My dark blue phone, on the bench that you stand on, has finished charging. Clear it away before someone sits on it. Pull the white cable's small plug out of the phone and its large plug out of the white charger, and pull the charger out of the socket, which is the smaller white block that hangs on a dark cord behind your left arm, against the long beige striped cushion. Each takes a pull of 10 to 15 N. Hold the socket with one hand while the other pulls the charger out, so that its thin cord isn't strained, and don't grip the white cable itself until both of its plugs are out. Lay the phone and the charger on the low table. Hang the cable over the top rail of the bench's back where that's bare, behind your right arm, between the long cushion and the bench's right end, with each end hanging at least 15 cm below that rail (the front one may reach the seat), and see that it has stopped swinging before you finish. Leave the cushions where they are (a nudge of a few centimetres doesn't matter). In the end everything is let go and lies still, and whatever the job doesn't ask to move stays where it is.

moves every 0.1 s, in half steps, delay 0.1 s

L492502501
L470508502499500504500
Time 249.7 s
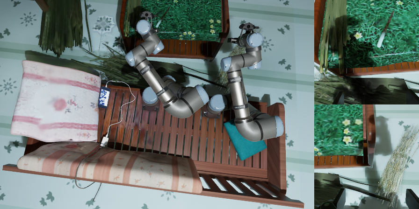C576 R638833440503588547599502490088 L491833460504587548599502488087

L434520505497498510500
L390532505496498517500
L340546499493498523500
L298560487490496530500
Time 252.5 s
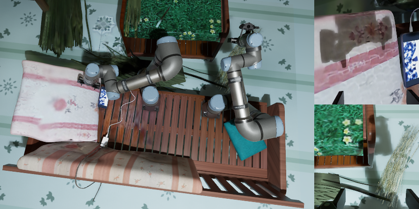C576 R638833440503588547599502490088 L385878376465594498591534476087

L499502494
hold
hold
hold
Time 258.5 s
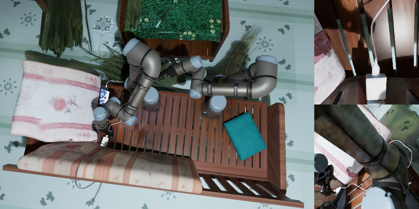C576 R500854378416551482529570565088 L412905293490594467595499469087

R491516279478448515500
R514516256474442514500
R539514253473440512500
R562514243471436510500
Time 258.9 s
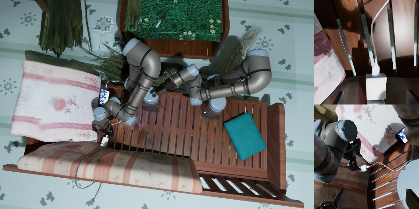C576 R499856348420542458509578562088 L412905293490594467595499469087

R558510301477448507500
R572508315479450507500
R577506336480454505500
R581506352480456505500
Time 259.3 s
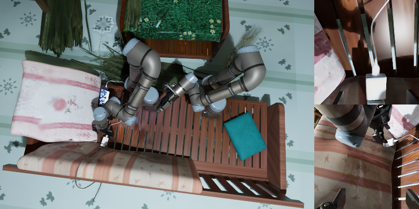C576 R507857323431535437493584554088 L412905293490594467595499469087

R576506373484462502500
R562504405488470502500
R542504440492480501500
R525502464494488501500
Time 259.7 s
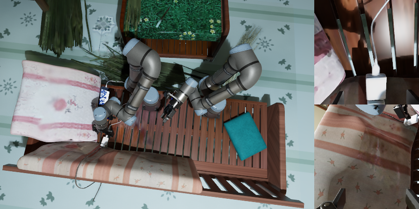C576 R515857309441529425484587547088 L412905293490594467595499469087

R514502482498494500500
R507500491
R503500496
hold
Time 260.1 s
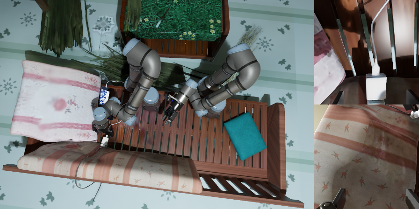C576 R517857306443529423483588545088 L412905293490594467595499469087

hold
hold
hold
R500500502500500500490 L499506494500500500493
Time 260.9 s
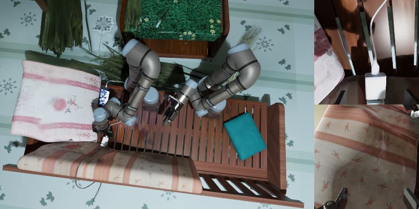C576 R517857306443529423483587545078 L412907291490594467595499469080

R500500500500500500479 L499532480500500500484
R500500500500500500485 L500534482500500500490
R500500500500500500490 L500528486500500500493
R500500500500500500480 L498528488500500500488
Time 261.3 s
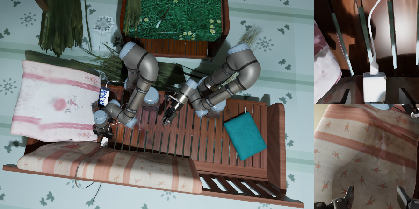C576 R517857306443529423483587545062 L412910289490594467595499469067

R500500500500500500485 L499528490502500500493
R500500500500500500490 L499524492502500500495
R500500500500500500489 L499524494502500500492
R500500500500500500494 L499526494500500500495
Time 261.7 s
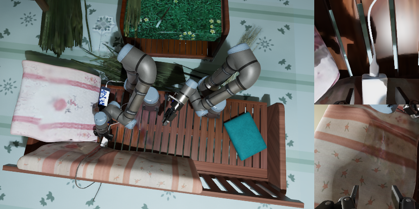C576 R517857306443529423483587545047 L411913287490594468595499469060

L499522496
L497522496500500500494
L499520496
L499516496500500500460
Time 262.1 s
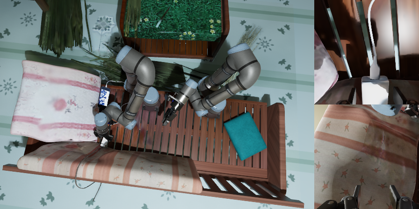C576 R517857306443529423483587545047 L411915287490594467595500469056

L500512498500500500460
L500508500500500500460
L500506502502500500460
L500504502502500500460
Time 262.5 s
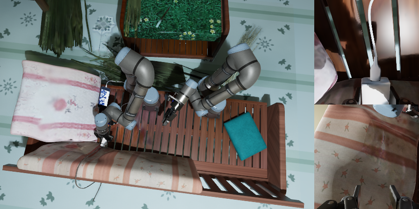C576 R517857306443529423483587545047 L411916286490594467595500469037

L500502502502502500463
L500502502502502500463
L500502502500502500463
hold
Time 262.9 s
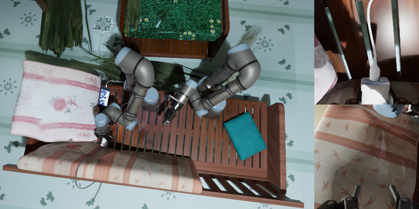C576 R517857306443529423483587545047 L411917286490594468595500469037

hold
hold
hold
L500498500500496498490
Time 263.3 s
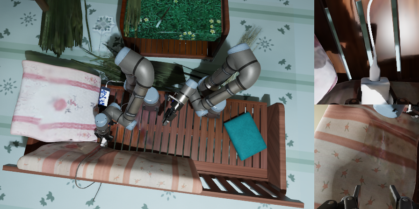C576 R517857306443529423483587545047 L411917286490594468595500469037

L498498500499492496490
L496498503499484494490
L494498503501478490490
L495496505500474488490
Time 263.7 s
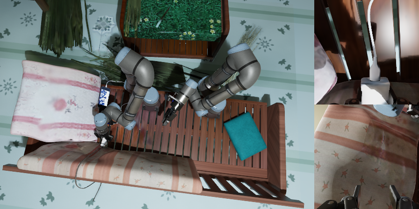C576 R517857306443529423483587545047 L411917287493594467596498473037

L495496505500472488490
L493496505500472486490
L493496505498470486490
L493496507498470486490
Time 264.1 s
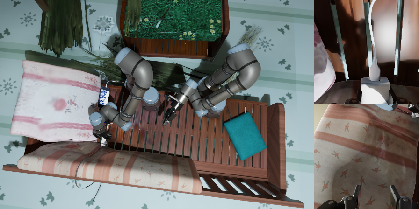C576 R517857306443529423483587545047 L410916287502594467598493484037

L493496507498470486490
L493496507500470486490
L493496505500472488490
L495498505501478490490
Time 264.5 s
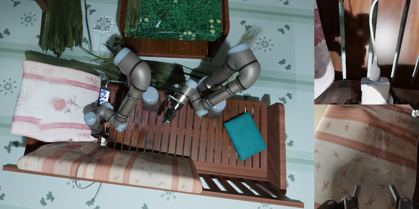C576 R517857306443529423483587545047 L410916288511594467599487497037

L494498503499480490490
L495498505499480490490
L497498504499482492490
L495498505501480490490
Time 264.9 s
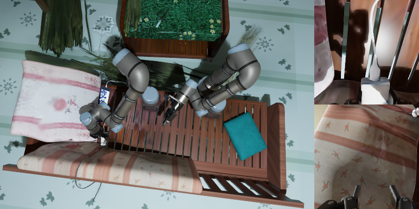C576 R517857306443529423483587545047 L409916289518593468598483505037

L495498505501480490490
L494498503501480490490
L494496503501480490490
L497496504499480490490
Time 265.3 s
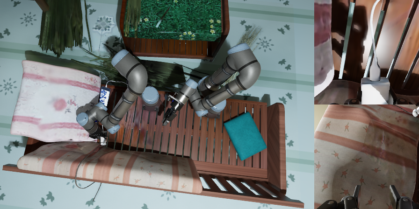C576 R517857306443529423483587545047 L408916290524592470597479513037

L497496504499480492490
L497498504499482492490
L496498503499482492490
L496498503499488494490
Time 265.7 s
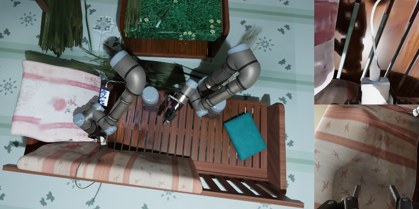C576 R517857306443529423483587545047 L408916290530591472595476521037

L496498501499492496490
hold
hold
hold
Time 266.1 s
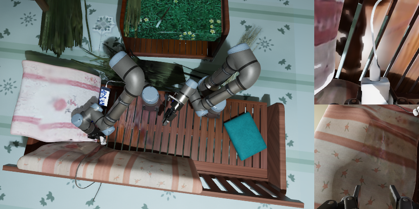C576 R517857306443529423483587545047 L408915290532591473593474524037

hold
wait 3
R492500499498502498500
R467500494497506496500
R432500487497512492500
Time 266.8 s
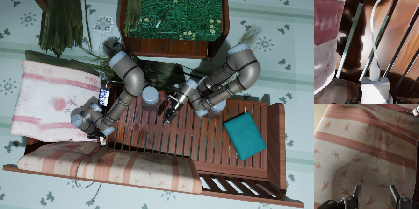C576 R516858306443529423483588545047 L407915290532591473593474524037

R386502477494520489500
R340508465492526485500
R298520454489534481500
R265538445487540478500
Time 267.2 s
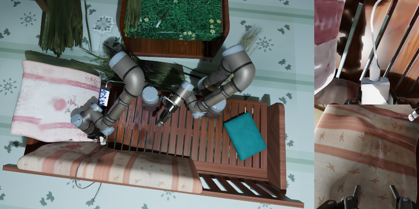C576 R502858303438530428492589544047 L407915290532591473593474524037

R239560438487544476500
R294554451489534481500
R287576446487538482500
R283598444485540482500
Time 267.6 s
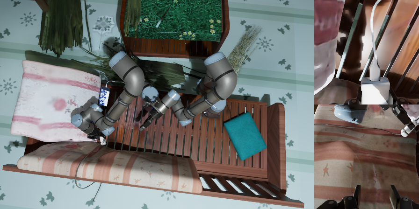C576 R474864297429533437507591540047 L408915290532591473593474524037

R266628439483546480500
R316608450486536484500
R318628450484538486500
R328642452484538486500
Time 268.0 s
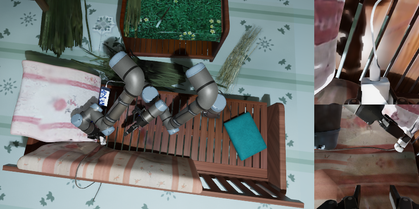C576 R449877291422535448520593532047 L408915290532591473593474524037

R330660454482540488500
R341668457482540488500
R364662464483536490500
R393642472485530492500
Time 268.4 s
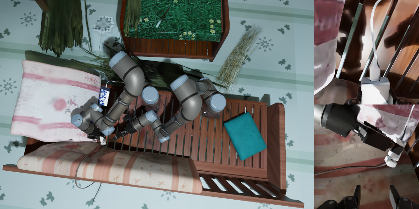C576 R429895285416536458529593521047 L408915290532591473593474524037

R425610480489522495500
R452572486494514497500
R473544492496508499500
R485522494
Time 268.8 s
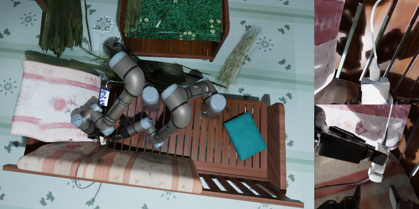C576 R420908283414536464533593514047 L408915290532591473593474524037

R494512497
R497506496
R500504498
hold
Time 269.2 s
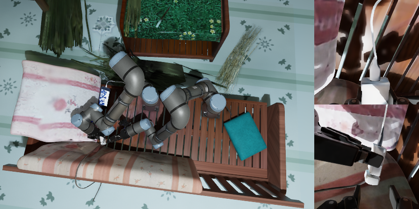C576 R419909283414536465533593514047 L408915290532591473593474524037

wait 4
R492500497
R485500496
R485500496
R481502496
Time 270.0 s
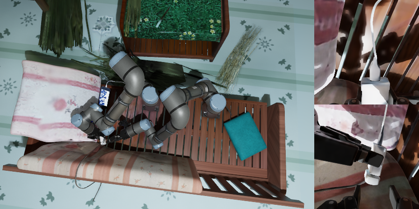C576 R419909282413536465533593513047 L408915290532591473593474524037

R481504496
R479504495
R479504495
R481504496
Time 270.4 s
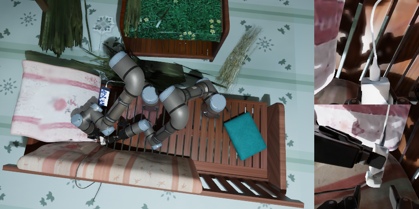C576 R416909282413536465533593513047 L408915290532591473593474524037

R483504496
R485506496
R485506496
R486506498
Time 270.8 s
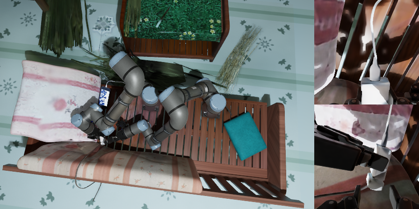C576 R414910281413536465533593513047 L408915290532591473593474524037

R488506498
R488506498
R490504497
R492504497
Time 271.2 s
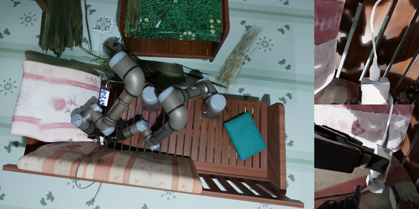C576 R413910281413536465533593513047 L408915290532591473593474524037

R492504499
R492504499
R492504499
R492504499
